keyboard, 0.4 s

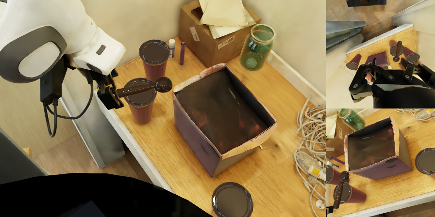R -112 630 409, 25 97 5, -21 1 98, 88. Camera 958, 0 87 50, 100 0 0

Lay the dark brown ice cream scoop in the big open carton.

> d9 w16 i1 q3 l3
